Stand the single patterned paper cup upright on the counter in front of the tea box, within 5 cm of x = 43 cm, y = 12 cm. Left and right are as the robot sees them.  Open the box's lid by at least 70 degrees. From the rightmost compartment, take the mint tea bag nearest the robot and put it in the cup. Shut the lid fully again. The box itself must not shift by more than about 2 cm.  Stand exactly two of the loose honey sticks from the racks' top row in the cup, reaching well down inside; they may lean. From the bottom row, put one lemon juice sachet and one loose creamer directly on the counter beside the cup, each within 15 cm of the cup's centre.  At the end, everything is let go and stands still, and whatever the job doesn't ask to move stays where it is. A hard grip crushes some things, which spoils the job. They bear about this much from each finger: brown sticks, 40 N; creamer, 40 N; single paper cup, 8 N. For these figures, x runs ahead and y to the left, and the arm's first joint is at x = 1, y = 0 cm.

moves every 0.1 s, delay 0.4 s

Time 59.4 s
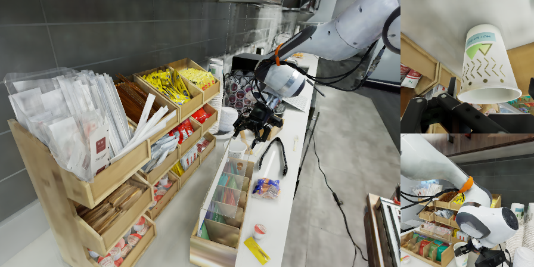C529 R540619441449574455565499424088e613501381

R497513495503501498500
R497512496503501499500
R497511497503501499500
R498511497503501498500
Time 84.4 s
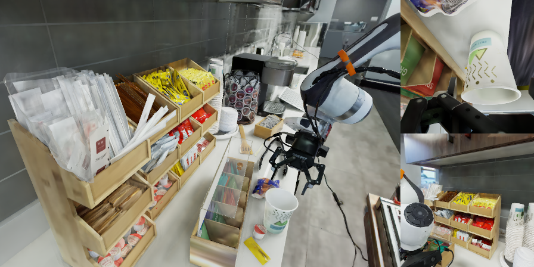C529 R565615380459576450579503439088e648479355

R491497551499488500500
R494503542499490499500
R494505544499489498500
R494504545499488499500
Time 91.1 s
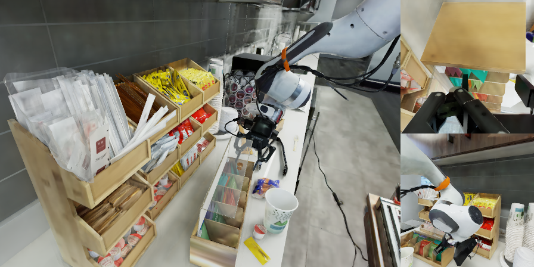C529 R538619407458572444588518456061e620492373

R494510499501501503500
R494510499501501503500
R494509501501501503500
R494508503502501503500
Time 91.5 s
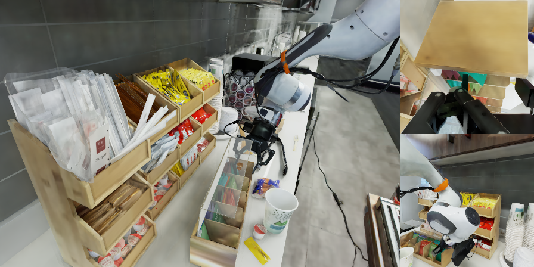C529 R538621405458572445588518456061e621492374

R494507504502501503500
R493507505502501503500
R493506504501501503500
R493506504501501503500
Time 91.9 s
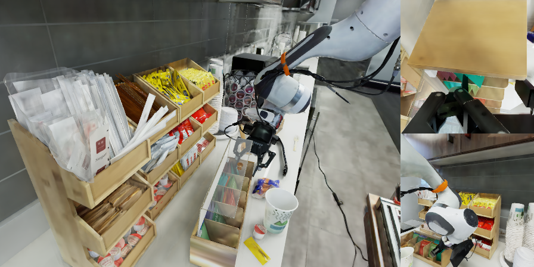C529 R538622404458572445588518456061e620492373

R495506504
R497506503
R498504503
R498501502
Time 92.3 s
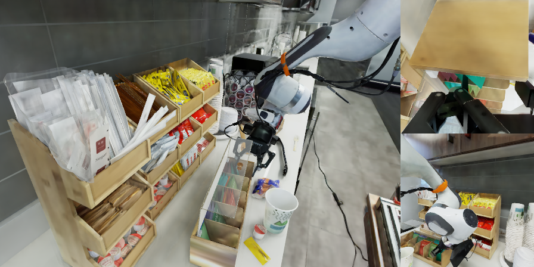C529 R537622404457572445588519456061e620492374

R497499502
R497498502
R498498501
hold
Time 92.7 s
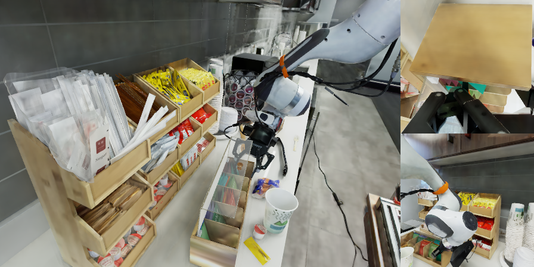C529 R537624405456571446587520455061e620493374

hold
R500501499500500500460
R500500499500500500460
R500500499500500500460
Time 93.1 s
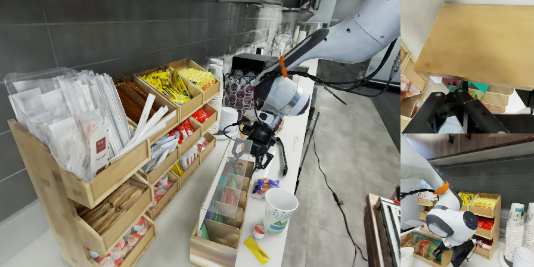C529 R536624405455571446587521455061e620493374

R500500500500500500460
R500500500500500500461
R500500500500500500471
R500500500500500500481
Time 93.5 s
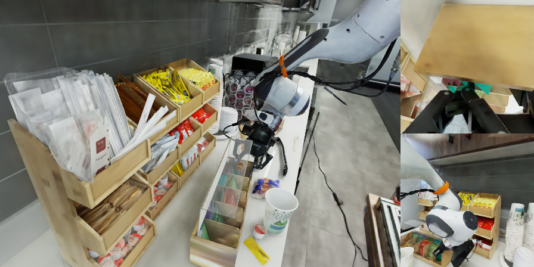C529 R536624405455571446587521456043e620493374

R500500500500500500490
hold
hold
hold
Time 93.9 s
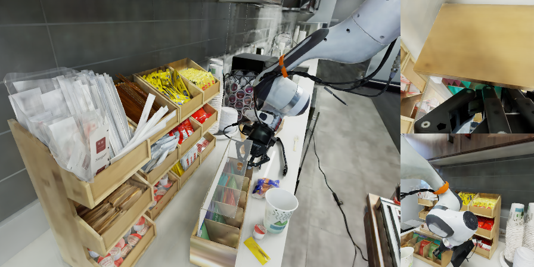C529 R536624405455571446587521456006e620493374

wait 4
R505498498
R510496497501500501498
R519492494501500502498
R528488491502500503498
R537479488502499503498
R544472486501498502498
R543460485501497501498
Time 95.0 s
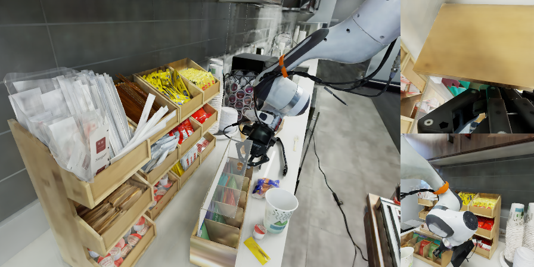C529 R537624405455571446587521456001e620493374

R542452483500496499498
R535443484499496497498
R528438485497496495498
R522437487496495492498
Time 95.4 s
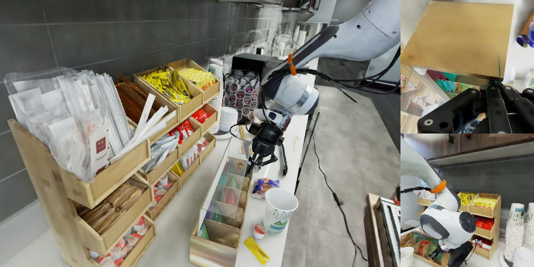C529 R544621404454571447587523456001e625489372

R519440489496495490498
R515458492497496492498
R512475495498498494498
R511490497499499496498
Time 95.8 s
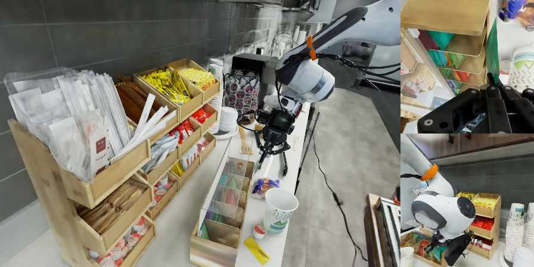C529 R550607402457571444589522460001e635484366

R512497497499499496498
R511498497499499496498
R511498497499499496498
R508497498
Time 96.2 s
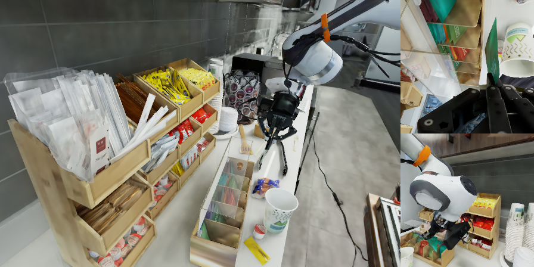C529 R552595400462572442591517462001e641481362

R505496499
R503496499
R501497499
R500498499
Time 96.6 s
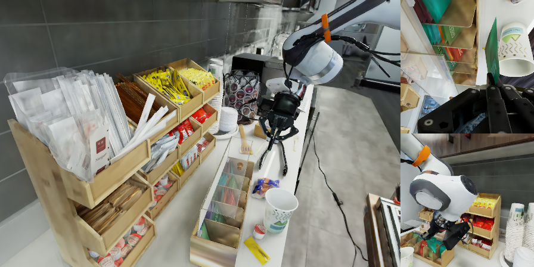C529 R554595400465572441592515463001e641481362

hold
hold
hold
hold
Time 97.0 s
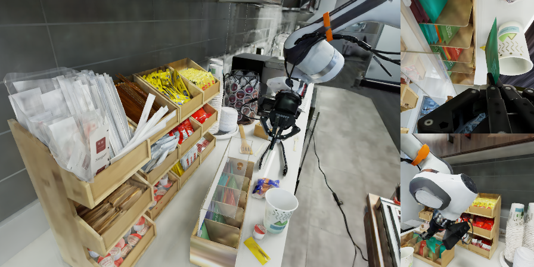C529 R555594400465573441592514463001e641481361

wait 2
R501500485500503498498
R501498470500505495498
R500496466501506494498
R499495459503508493498
R499494457504509493498
R501495462504508494498
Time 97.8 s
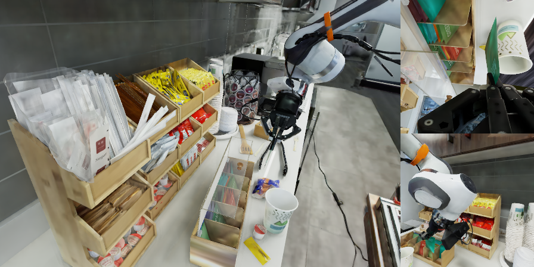C529 R555594398466572440592512462001e642480360

R502495460504508494498
R502495459504509493498
R502497465504509494498
R501502466503508493498
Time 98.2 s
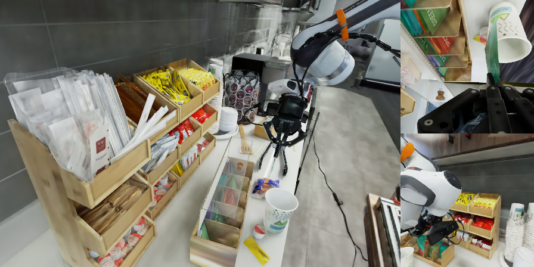C529 R555593386468575441590504457001e648479354

R500508469502508493498
R499523480500506492498
R496535490499505492498
R494544499497504493498
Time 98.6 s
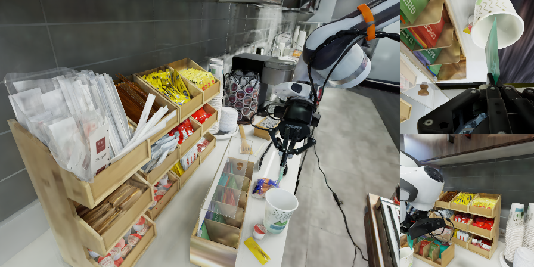C529 R555592373470578444587498451001e655478347

R491546504497503494498
R488538504497502496498
R486533504
R484527504
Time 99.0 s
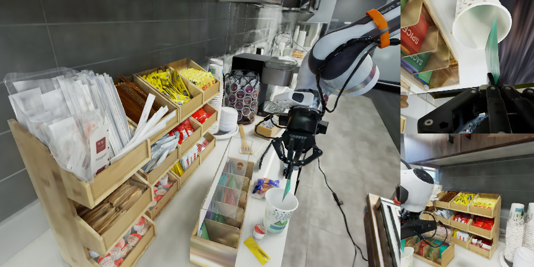C529 R557596366475580445584490447001e656478345

R484524504500500502498
R485519504
R486517504
R486515504
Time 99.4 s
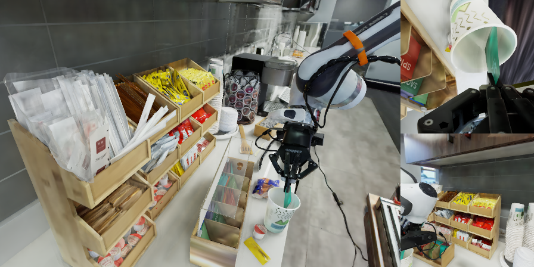C529 R559607366479580443582483446001e648478350

R486514504
R486515503
R486512503
R487513503
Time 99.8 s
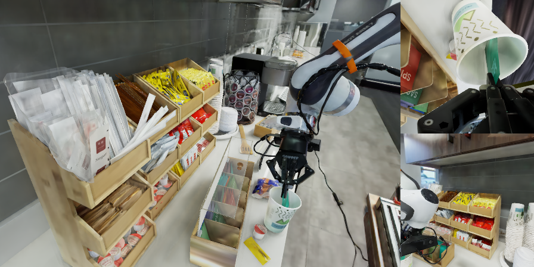C529 R558612367480580443582482446001e644479353

R487513503
R487511503
R487510503
R488508503
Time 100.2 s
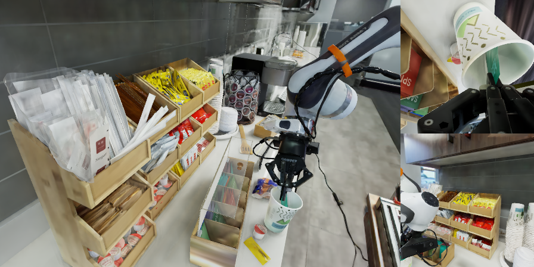C529 R558614367480580443582482446001e642479354

R488507503
R488506503
R488505503
R490505503
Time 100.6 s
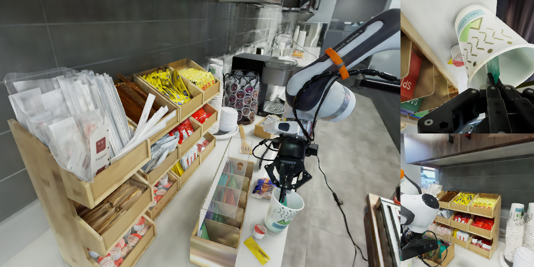C529 R558616367480580443582482446001e640480355

R493504502
R496503502
R498501501
hold
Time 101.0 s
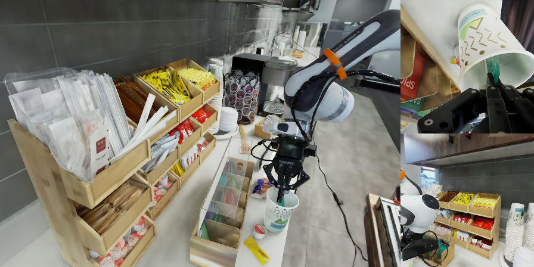C529 R556617367478580443582484446001e639480355

hold
R501498499
R501498499
R501498499
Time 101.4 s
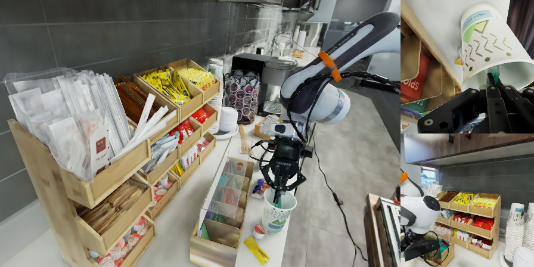C529 R555618367478579443583485446001e637481356

R501498499
R501498499
R501498499
R501498499
R501498499
R502498500
R502498500
R502499499
R502500499
R503500499
R502500499
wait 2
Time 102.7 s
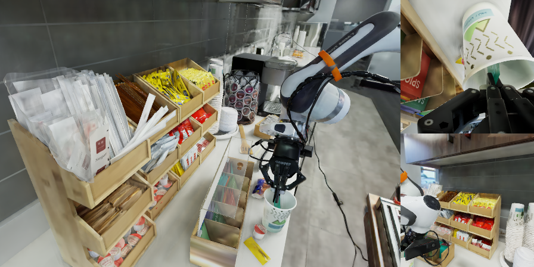C529 R554617368478580444583485446001e637481356

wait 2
R500500500499500499525
R500500500499500499525
R500499501499500499523
R501498501499500499513
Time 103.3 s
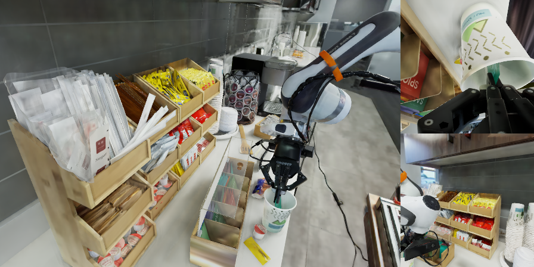C529 R555617367478580444583485446001e638480356

R502484505
R504470509
R504460513501501499500
R504454516503503498500
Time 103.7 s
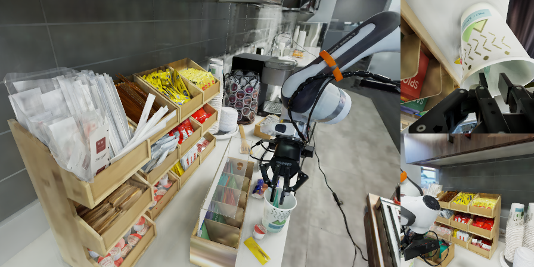C529 R555617367478580444583485446024e638480355

R503455516507507497500
R503459515509509495500
R502464513512513493500
R502468511514515491500
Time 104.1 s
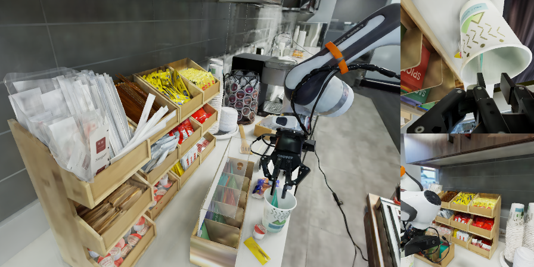C529 R555611369477579444582484445026e642479354

R501473512516517490500
R499475513517518490500
R497479513517519490500
R495481514516520490500
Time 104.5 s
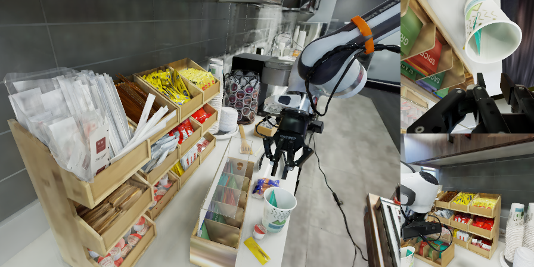C529 R554598373476585453575485435026e652478347

R492485513515521489500
R489488512513521489500
R484490511511521488500
R480492510509522488500
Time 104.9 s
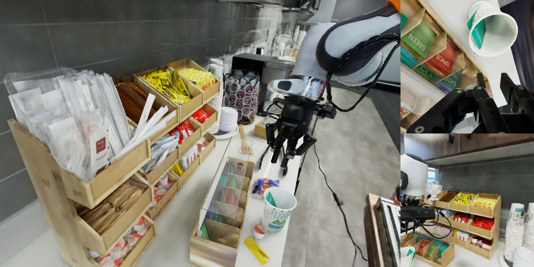C529 R552590375478593470560489421026e660478340

R477496509507522488500
R475499506505522487500
R472503505503522486500
R470505504501522485500
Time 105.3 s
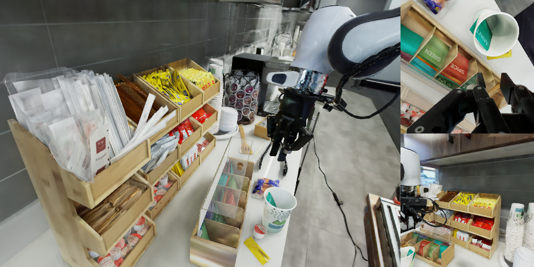C529 R550586377483598486540494409026e660478335

R467507503500523485500
R466508502499523485500
R466508502499522486500
R469508502499519487500
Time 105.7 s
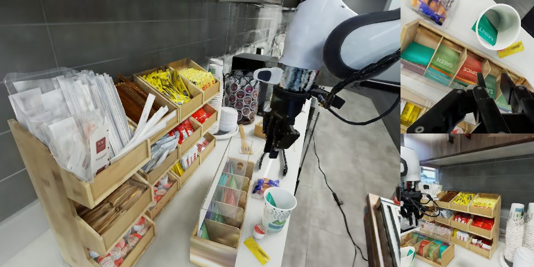C529 R545584376492600496517497402026e655478336

R472507503499516489500
R479506504499511492500
R482505504499509493500
R484505504499508493500
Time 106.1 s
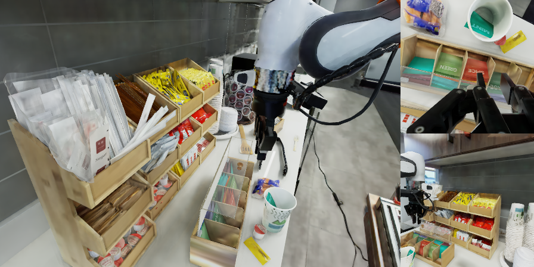C529 R538585375504600497493498400026e645478343

R485504503500508493500
R486504502500506494500
R486505502500505495500
R487505502499505495500
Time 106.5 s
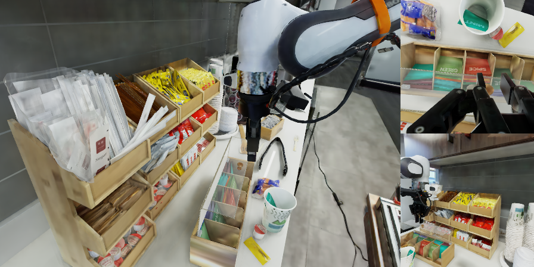C529 R534586375510599496480498402026e637480349

R489505502500504495500
R489505502500503495500
R491505502500502496500
R492504502500501497500
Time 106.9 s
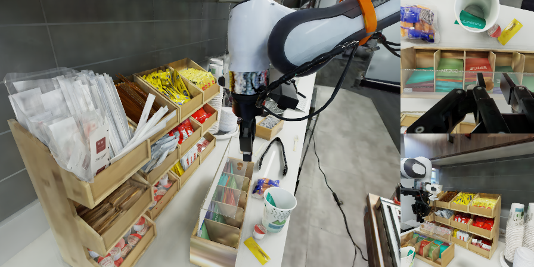C529 R531586375514599495473499404026e634481352

R494504502
R495504502
R495504502
R495504502
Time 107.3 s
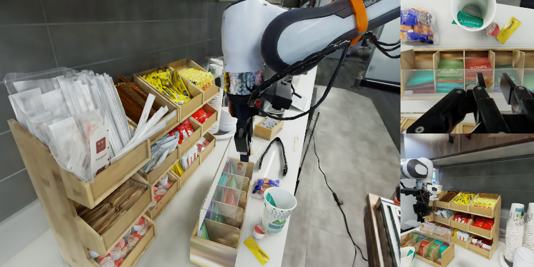C529 R530586375516599494469499405026e631482354

R495504502
R496503501
R498502501
hold
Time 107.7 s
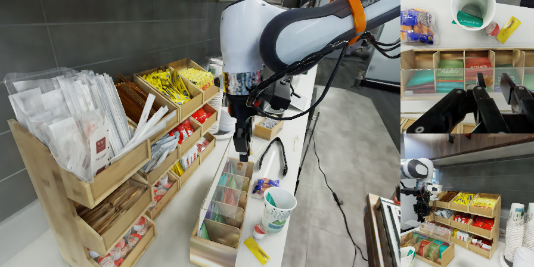C529 R530586375516599495468500405026e631482354

hold
R501498500
R501498500
R502499500
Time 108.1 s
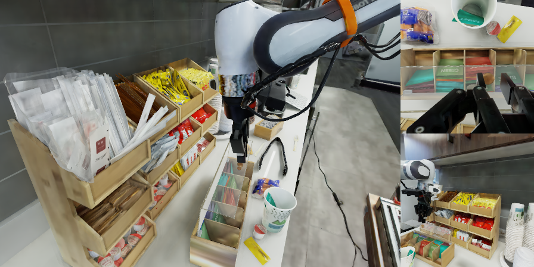C529 R528588375518598494469500405026e629483356

R502499500
R502499500
R502499500
R502499500
R502499500
R502499500
R502499500
R502500500
hold
R502501500
R502501500
hold
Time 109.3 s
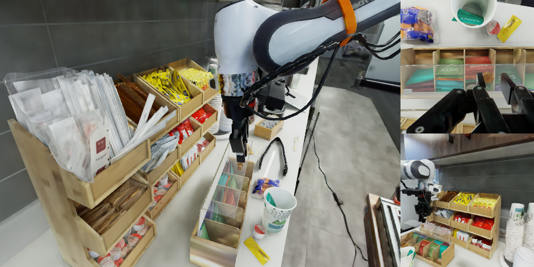C529 R528587375518598494469500405026e628483356

hold
hold
hold
hold
R499506500499500500505
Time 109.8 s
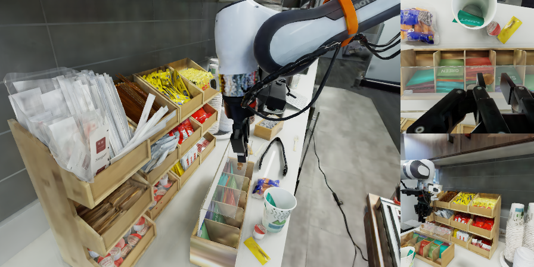C529 R529587375518598495469500405026e629483356

R499510500499499500505
R499512500499499500505
R497511501
R495511501
R494512502
R494514502
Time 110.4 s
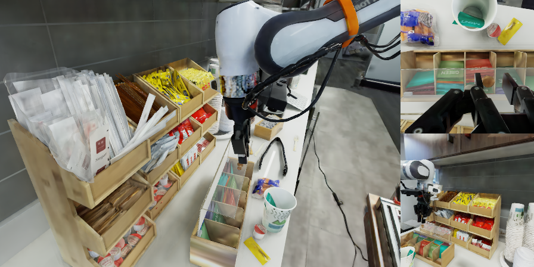C529 R530588375519598494469501405031e629483355

R494514502
R493514502
R493511502
R492509502
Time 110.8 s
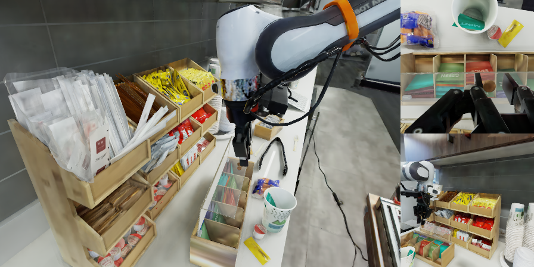C529 R531590375519598494469501405031e629483356

R492507502
R492506502
R492506502
R492506502
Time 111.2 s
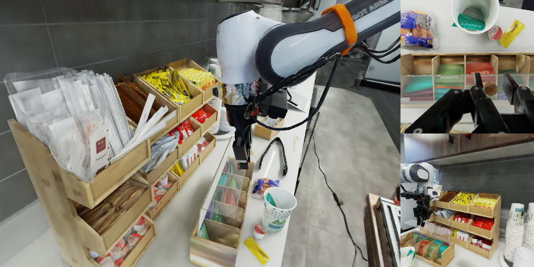C529 R531592375519598494469500405031e628483356

R493505501
R495504501
R496501500
R497499500
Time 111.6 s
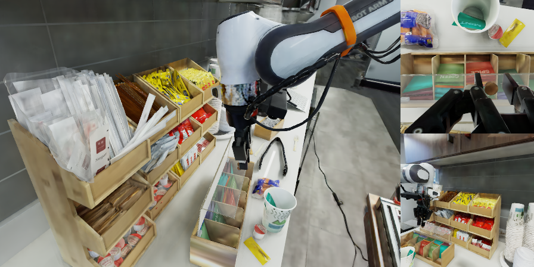C529 R530592375519598494469500405031e628483356

R498498500
R499498501
hold
hold
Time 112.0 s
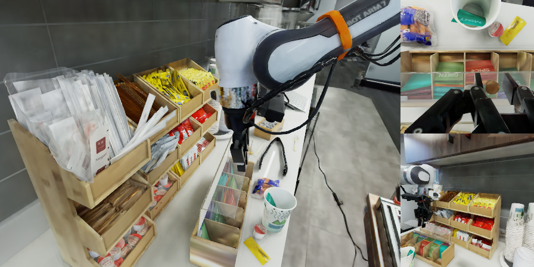C529 R529594375518598494469500405031e627484357

hold
R501500499500500499468
R501500499500500499468
R501499499500500499471
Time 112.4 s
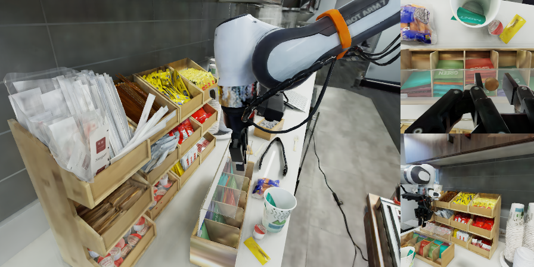C529 R529593375518598494469500405031e627484357

R501499500500500499481
R501499499500500499484
R501499499500500499484
R501499499500500499484
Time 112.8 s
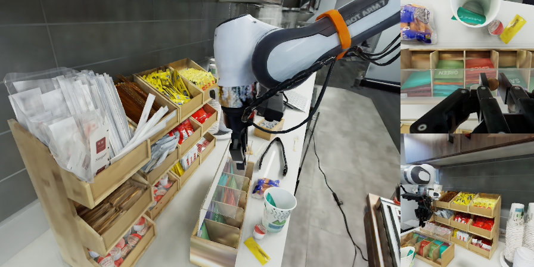C529 R529594375518598494470500405017e627484357

hold
hold
hold
hold
R505501498
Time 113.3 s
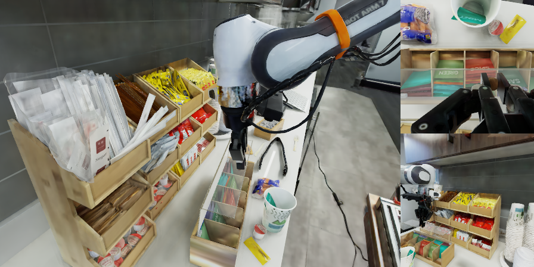C529 R529593375518598494470500405016e627484357

R509503497500500501490
R515508495501500502490
R521513493501500503490
R526519491501500504490
R530524490501501505490
R530528490500501505490
R528530491500501506490
R524533492500501506490
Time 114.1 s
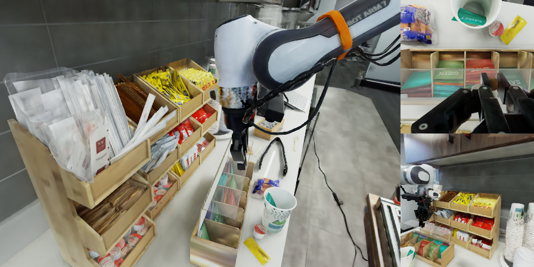C529 R530594375518598495470501405016e628484356

R520534493500501507490
R515535495499501507490
R511536496499501508490
R507536497499501508490
